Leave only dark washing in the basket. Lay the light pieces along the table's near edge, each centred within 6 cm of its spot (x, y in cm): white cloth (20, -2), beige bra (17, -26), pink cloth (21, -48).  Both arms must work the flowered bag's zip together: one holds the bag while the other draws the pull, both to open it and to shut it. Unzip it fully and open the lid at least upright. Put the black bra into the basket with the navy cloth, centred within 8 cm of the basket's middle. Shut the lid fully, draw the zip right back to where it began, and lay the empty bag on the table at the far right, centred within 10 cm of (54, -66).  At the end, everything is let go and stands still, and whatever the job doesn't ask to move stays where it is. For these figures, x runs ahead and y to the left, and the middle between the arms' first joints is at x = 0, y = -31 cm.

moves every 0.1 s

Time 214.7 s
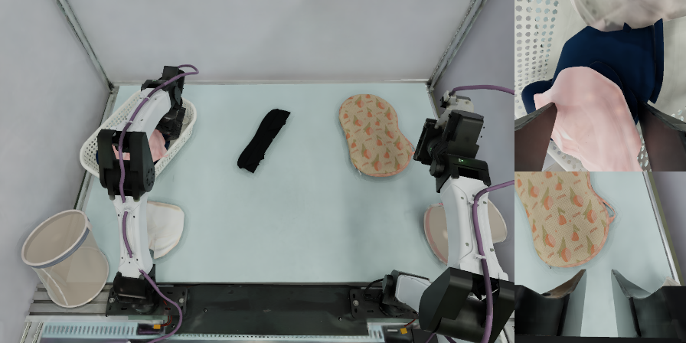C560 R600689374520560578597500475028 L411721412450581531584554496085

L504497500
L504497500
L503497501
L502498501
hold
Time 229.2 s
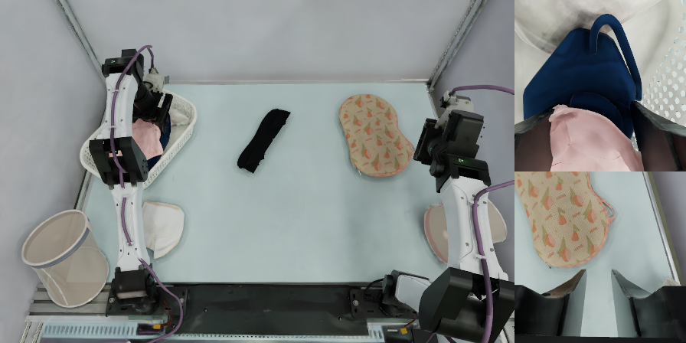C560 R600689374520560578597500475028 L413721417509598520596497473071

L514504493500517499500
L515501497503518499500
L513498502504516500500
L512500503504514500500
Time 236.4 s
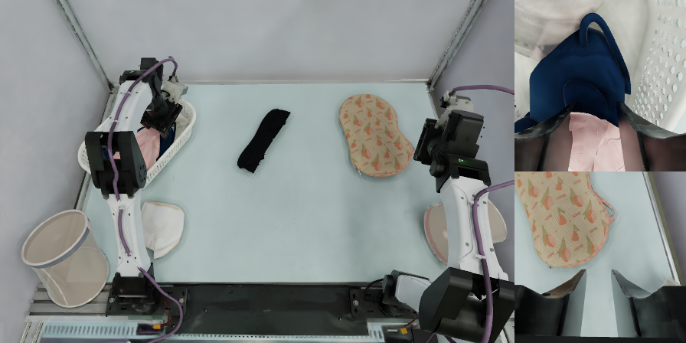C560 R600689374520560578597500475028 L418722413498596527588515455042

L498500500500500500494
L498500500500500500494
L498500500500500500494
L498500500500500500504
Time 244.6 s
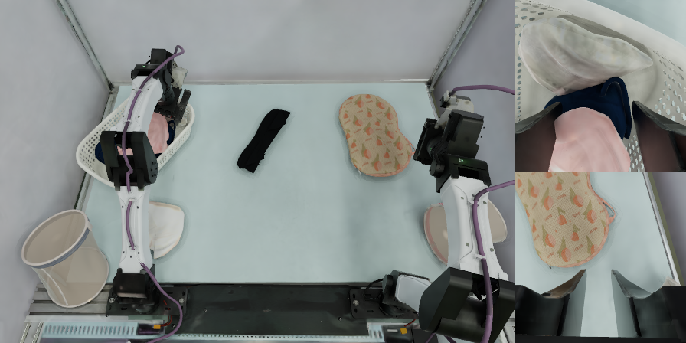C560 R600689374520560578597500475028 L420723428488591539594523477074

L501453488509489512500
L498443490512486517500
L495440489512484520500
L490445485510482523500
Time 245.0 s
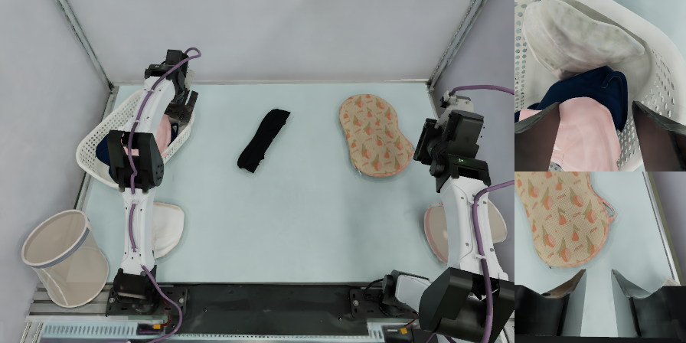C560 R600689374520560578597500475028 L424719424471588538592537485075

L487451482508480524500
L485455488508484519500
L484461494508488513500
L484474496506492508500
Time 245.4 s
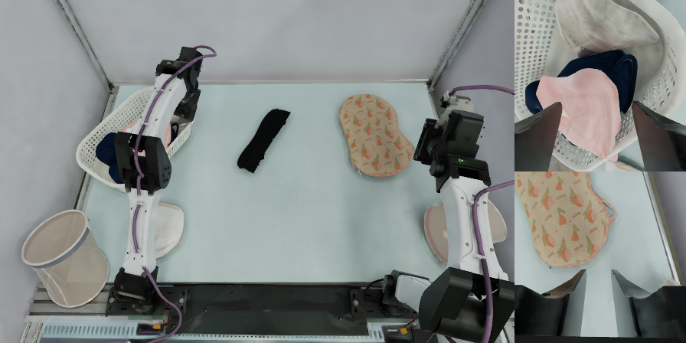C560 R600689374520560578597500475028 L425711421454581538586551496075

L486482497504495505500
L487484499504496504500
L488484499503497504500
L490485500503497503500
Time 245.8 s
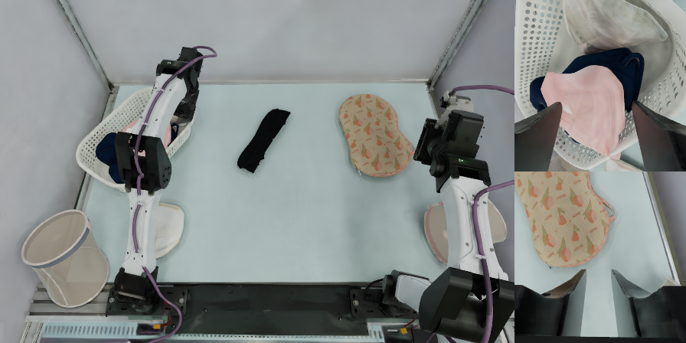C560 R600689374520560578597500475028 L424710420451579537584554497075

L491486500503498502500
L494487501504498500500
L496490502503499500500
L499491502503500499500
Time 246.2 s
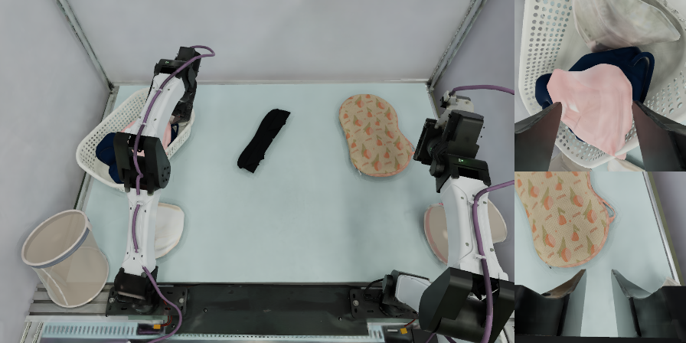C560 R600689374520560578597500475028 L421709420449578536583555499075

L501491502
L502491502
L502492502
L502494502
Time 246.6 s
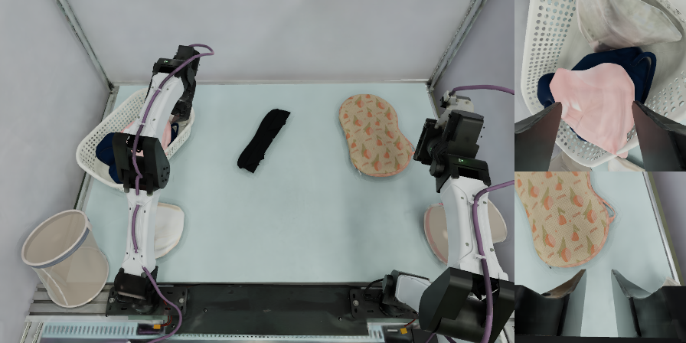C560 R600689374520560578597500475028 L421708420449577537583555500075

L502497502
L502499502
L502501502
L502502501
L502502501
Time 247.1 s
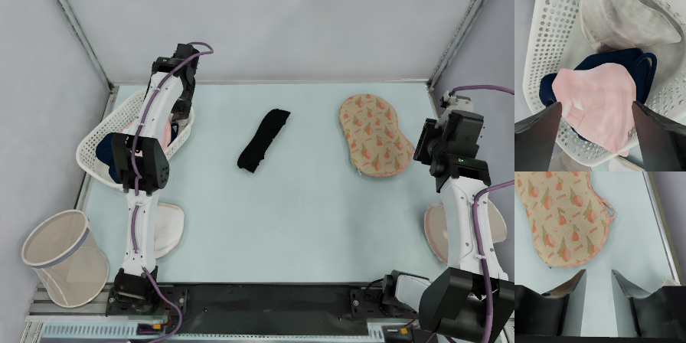C560 R600689374520560578597500475028 L421706420449577538584555501075

L501503501
L501503500
L501503500
L501503500
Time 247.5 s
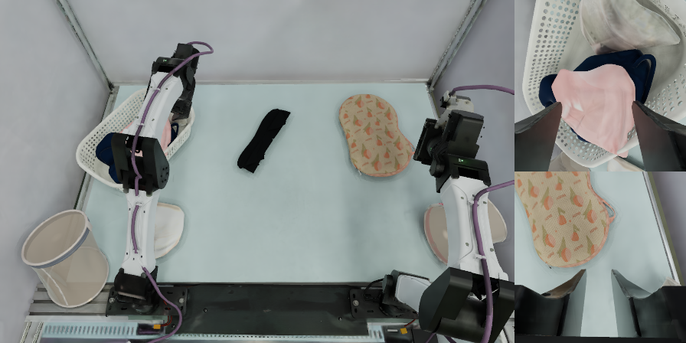C560 R600689374520560578597500475028 L421706421449577539584554501075

L501503499
L501503499
L500505498498500500500
L499508498496501500500
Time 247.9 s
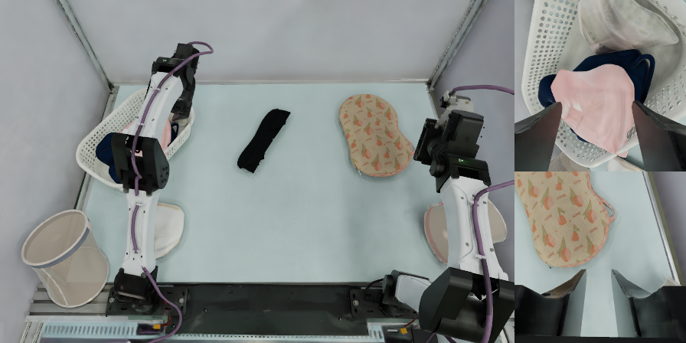C560 R600689374520560578597500475028 L422706421450577539584554501075

L498511497495502500500
L497513496494502500500
L496515496493502500500
L495517495493502500500
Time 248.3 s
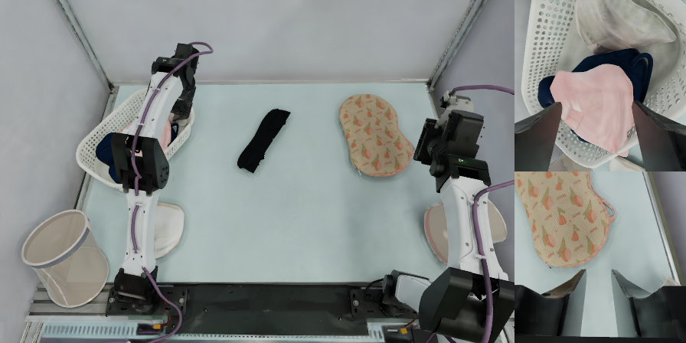C560 R600689374520560578597500475028 L422707421451578539585553498075

L494520495492502500500
L494521494492501500500
L494521496493501500500
L494523497493501501500
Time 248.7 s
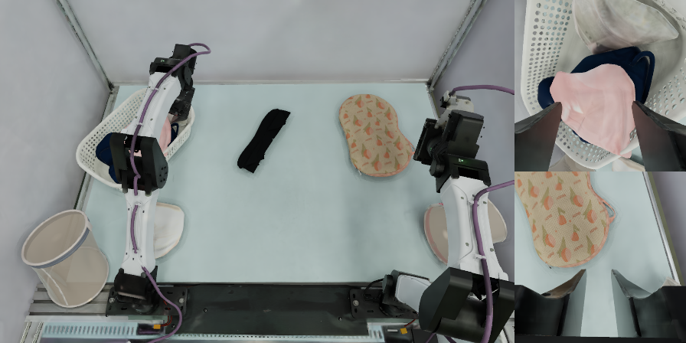C560 R600689374520560578597500475028 L421708420453580538585553495075

L493525497493500501500
L493525499494500501500
L492526500495500501500
L492528500494500501500
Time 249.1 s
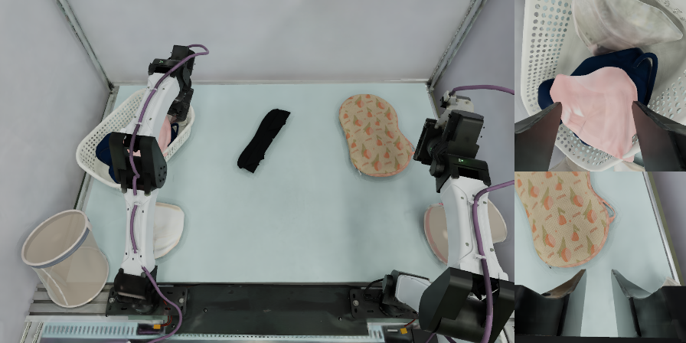C560 R600689374520560578597500475028 L420710421453580537585553494075

L492529500494500501500
L492526501495500501500
L493528501495499501500
L493530500495499501500
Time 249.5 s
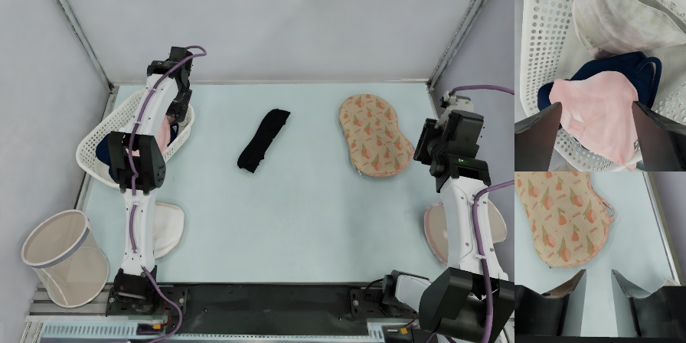C560 R600689374520560578597500475028 L418711422453580538585553494075

L493531500494499501500
L492532500494500501500
L492532500494500501500
L491534500494500501500
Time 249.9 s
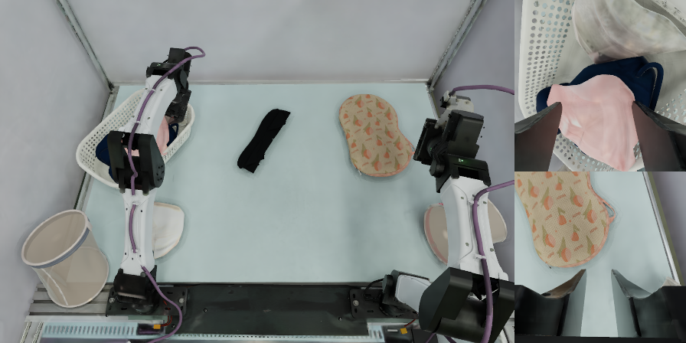C560 R600689374520560578597500475028 L417713422453580538585553494075

L492533500494499501500
L493530499494499501500
L495528498494499501500
L496528498493500501500
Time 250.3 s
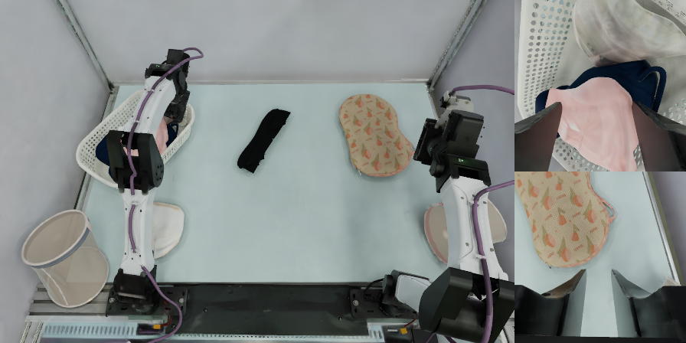C560 R600689374520560578597500475028 L416714423453580538585553495075

L497527497493500501500
L497527497493500501500
L496526497494499501500
L497524497494499501500
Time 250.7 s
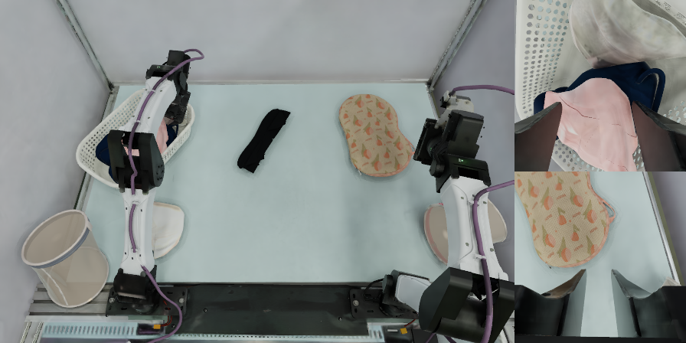C560 R600689374520560578597500475028 L416715423453580538585553494075

L500500500500500500500
L500500500
L500495500
L500493500
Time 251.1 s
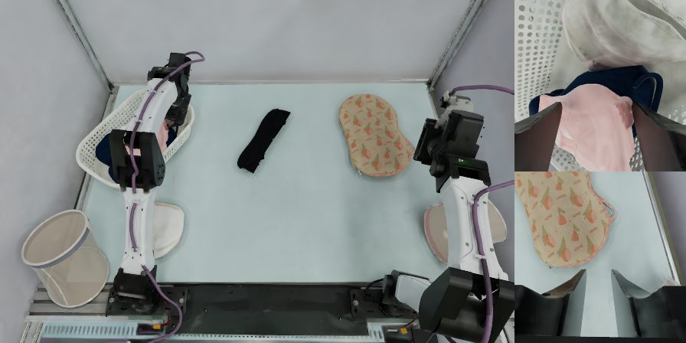C560 R600689374520560578597500475028 L416718424453580536585553493075

L500493500
L500493500
L500493500
L500493500
L500493500
L500493500
L500493500
L500493500
L500493500
L500493500
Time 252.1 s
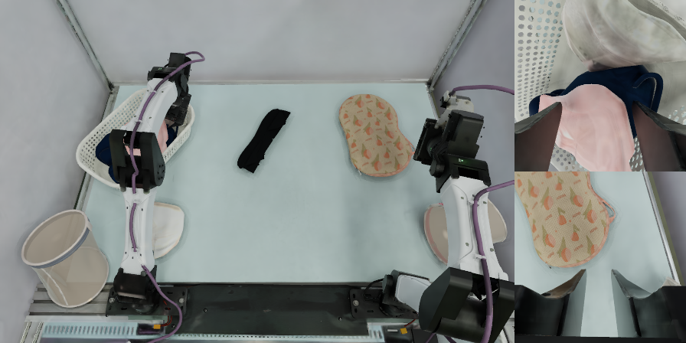C560 R600689374520560578597500475028 L416718424453580536585553493075

L500494500
L500494500
L500494500
L500494500
L500494500
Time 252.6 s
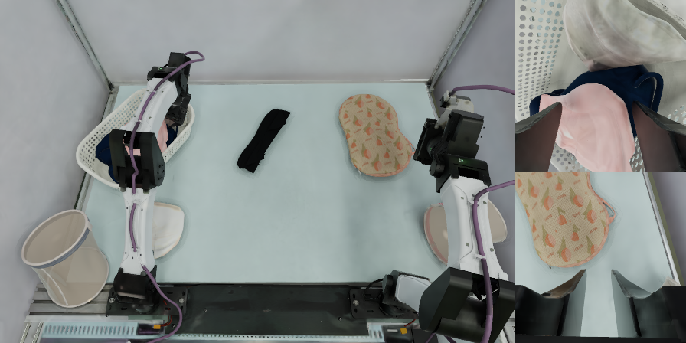C560 R600689374520560578597500475028 L416717424453580537585553493075

L500495499
L500497499
hold
L500502499
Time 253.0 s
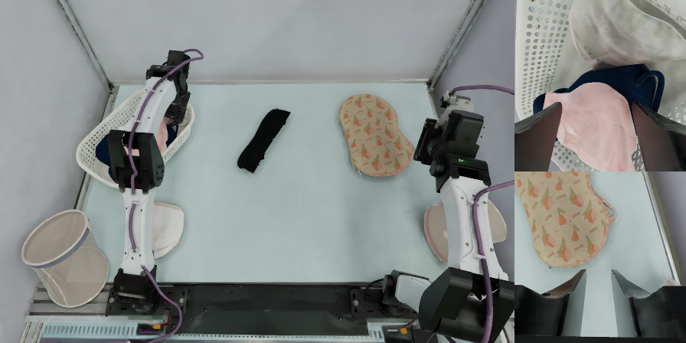C560 R600689374520560578597500475028 L416716424453580538585553494075

L500504499
L500504499
L500504499
L500504499
L501501498498505494500
L502497496497510489500
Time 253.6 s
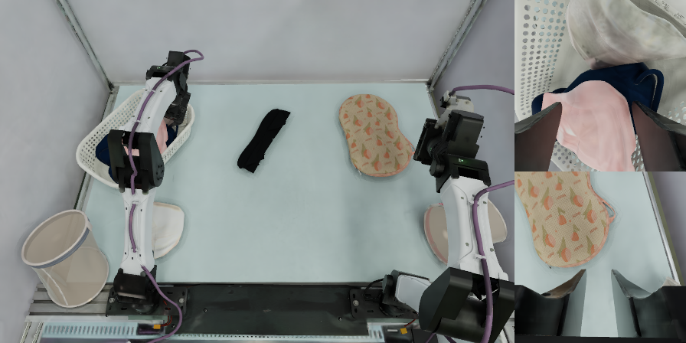C560 R600689374520560578597500475028 L416717423455581537586551492075

L503493496497514483500
L503487498499516481500
L502488498498517480506
L503494497496518480506
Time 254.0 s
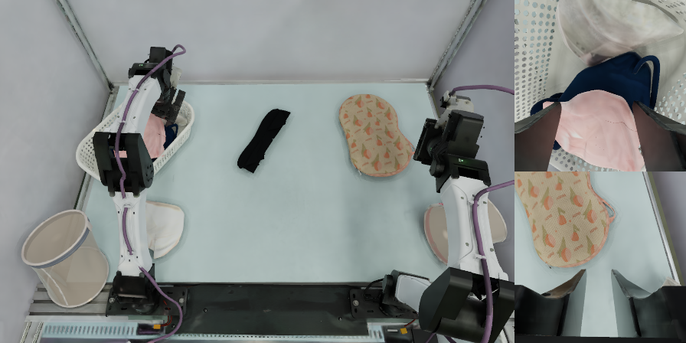C560 R600689374520560578597500475028 L414713421474588540591536481078

L505501497494519479505
L507504495492520479500
L508501495492521478500
L508503496492521478500
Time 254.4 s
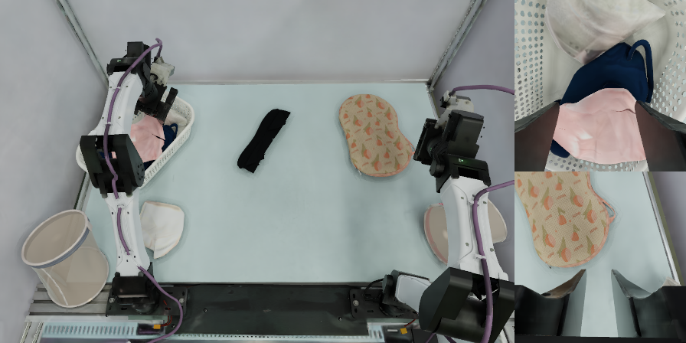C560 R600689374520560578597500475028 L413709420496592539592519466081

L509512497492517483500
L511523495491512488500
L514526494491508492500
L514521497493506494500
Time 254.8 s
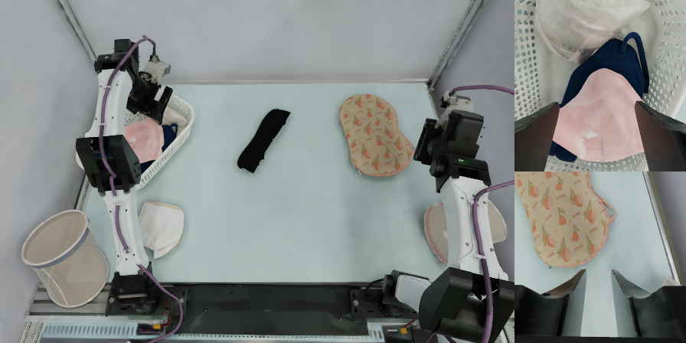C560 R600689374520560578597500475028 L412709419508593536590509457081

L512518499495504496500
L510517501496503496500
L508516501497502497500
L505510501498501498500
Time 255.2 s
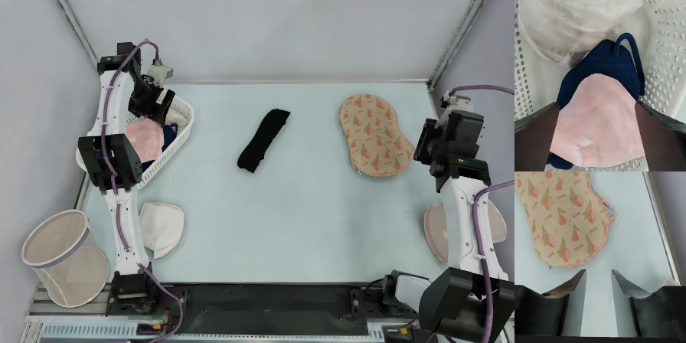C560 R600689374520560578597500475028 L414713419511594532589505455081

L503504501
hold
L500498501
L500498501
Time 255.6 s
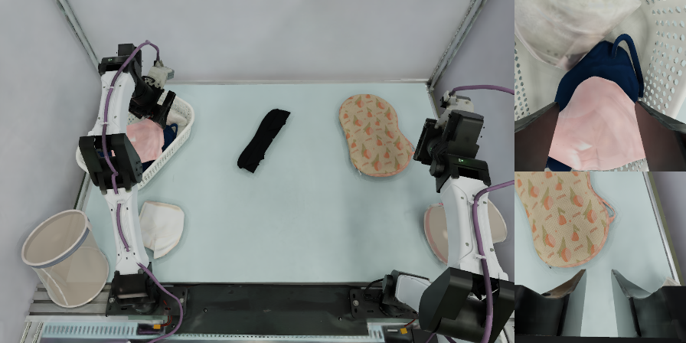C560 R600689374520560578597500475028 L414714419512594531589504455081

L500498501
L500498501
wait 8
L500501498500503500494
L500503495499505500494
L500505493499507500495
L500505492499507499500
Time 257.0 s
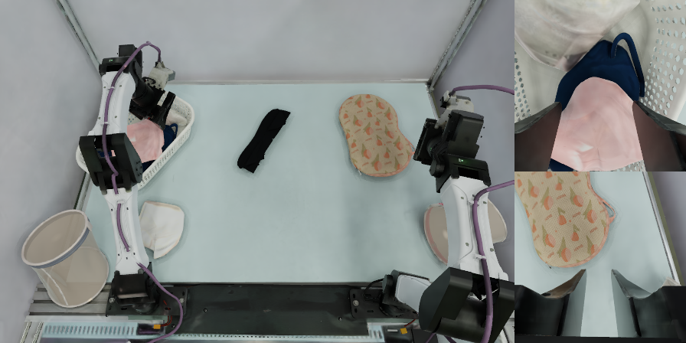C560 R600689374520560578597500475028 L414716418513595529588503452076

L500504492499507499500
L500498494502508499500
L500495494503508499500
L500496494502506499500
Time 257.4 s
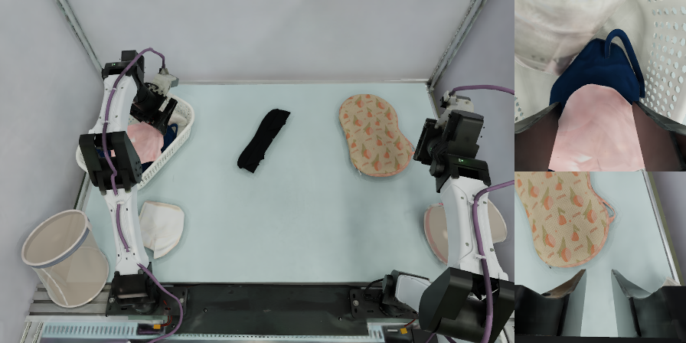C560 R600689374520560578597500475028 L415719417515595527584502446076

L500500500500500500500
L500500500500500500500
hold
L498502498
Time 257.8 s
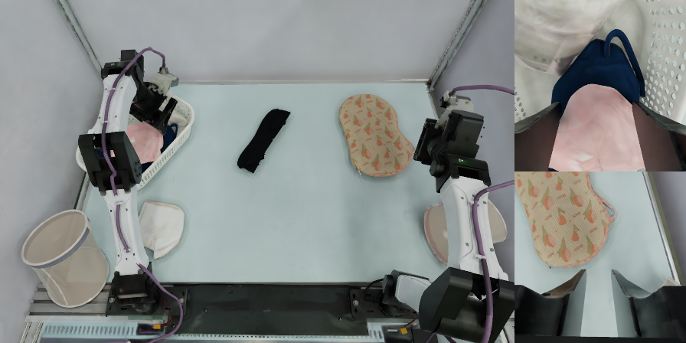C560 R600689374520560578597500475028 L415718417515595528584503446076

L498502498
L498502498
L501501498500501500512
L503499499500502500512
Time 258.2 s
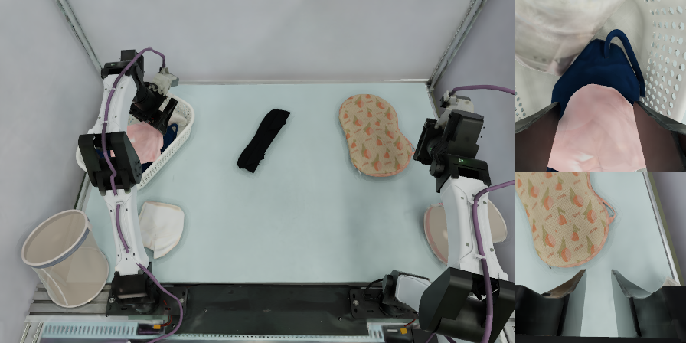C560 R600689374520560578597500475028 L415718417515595528584503446082

L503503499500502500509
L503505499
L503508499499501501500
L503510500
